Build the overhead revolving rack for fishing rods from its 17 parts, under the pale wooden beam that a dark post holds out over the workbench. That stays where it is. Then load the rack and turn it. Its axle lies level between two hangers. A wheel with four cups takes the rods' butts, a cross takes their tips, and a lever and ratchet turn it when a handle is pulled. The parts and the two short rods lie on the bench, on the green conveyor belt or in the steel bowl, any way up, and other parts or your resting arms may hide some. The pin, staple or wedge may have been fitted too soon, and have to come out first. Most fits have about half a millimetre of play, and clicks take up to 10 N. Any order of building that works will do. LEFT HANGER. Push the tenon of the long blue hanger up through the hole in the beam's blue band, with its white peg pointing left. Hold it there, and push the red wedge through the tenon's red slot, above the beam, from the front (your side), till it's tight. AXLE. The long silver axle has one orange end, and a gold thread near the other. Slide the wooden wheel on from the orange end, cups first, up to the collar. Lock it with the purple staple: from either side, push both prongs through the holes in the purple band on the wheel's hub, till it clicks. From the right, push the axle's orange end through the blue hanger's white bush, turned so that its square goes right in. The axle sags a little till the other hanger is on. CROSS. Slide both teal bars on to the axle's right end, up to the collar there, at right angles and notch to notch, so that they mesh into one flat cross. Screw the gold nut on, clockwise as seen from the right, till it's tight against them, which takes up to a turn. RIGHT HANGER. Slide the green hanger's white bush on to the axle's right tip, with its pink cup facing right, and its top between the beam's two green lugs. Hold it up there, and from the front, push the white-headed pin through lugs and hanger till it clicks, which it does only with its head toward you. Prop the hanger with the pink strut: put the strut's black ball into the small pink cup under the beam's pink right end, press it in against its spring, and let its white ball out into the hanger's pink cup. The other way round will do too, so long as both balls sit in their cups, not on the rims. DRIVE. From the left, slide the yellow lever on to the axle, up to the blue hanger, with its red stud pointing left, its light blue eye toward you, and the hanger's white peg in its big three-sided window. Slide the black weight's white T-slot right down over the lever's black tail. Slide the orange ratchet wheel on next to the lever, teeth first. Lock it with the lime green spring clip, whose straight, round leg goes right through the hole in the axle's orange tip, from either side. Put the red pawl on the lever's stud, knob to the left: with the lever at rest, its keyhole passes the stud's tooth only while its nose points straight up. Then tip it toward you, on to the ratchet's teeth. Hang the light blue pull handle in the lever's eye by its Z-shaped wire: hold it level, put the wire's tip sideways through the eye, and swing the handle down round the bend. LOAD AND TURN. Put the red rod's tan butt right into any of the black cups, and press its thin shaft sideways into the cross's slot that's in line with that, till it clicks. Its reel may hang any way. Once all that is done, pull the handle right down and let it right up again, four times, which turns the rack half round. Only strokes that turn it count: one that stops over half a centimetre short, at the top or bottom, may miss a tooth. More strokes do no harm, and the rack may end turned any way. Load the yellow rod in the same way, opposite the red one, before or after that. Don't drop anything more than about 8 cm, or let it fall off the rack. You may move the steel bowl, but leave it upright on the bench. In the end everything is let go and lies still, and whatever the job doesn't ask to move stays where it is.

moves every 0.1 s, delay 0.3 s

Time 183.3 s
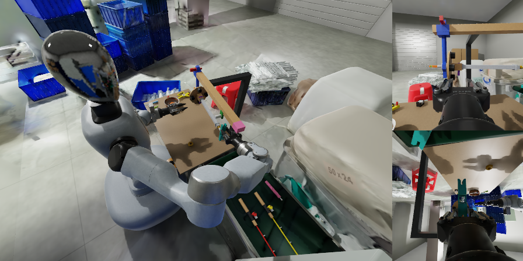C549 R538669395467533589406500465028e506597277 L484682462593498536536500407040e326674456

R496500506
R497501506
R496500506
R496500506
